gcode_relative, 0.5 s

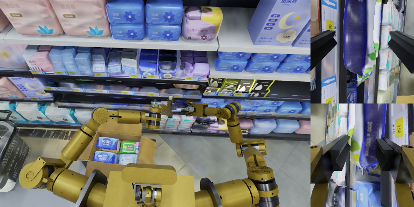R 578 -181 634, 52 49 -70, 81 0 59, 35. L 578 -112 646, 57 -31 -76, -80 -1 -60, 77. Camera -130 -27 1728, 56 4 -83, 6 -100 0

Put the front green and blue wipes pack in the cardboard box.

T1 G91 G1 X-1.2 Y0.3 Z-0.3 A-0.2 B-0.1 C0.0 S0.0
T2 G91 G1 X11.1 Y-4.7 Z-14.1 A0.0 B-0.2 C0.1 S66.8
